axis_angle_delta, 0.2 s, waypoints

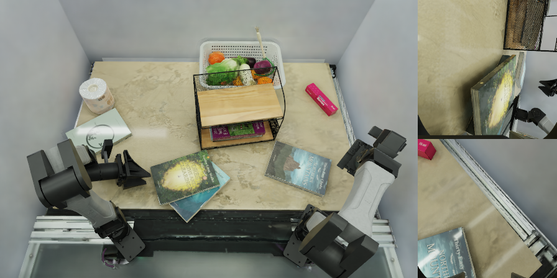R 173 -448 128, 41 -34 -84, -63 -77 0, 60. L 166 236 60, 30 -85 -44, 14 -42 90, 55. Camera -158 14 939, 49 0 -87, 1 -100 1

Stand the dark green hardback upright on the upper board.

right position: 0.0 0.0 0.0; rotation: 0.70 0.25 -0.67 0.1
left position: 0.2 -0.9 -0.4; rotation: -0.16 0.17 0.97 0.7; gripper: 5.5
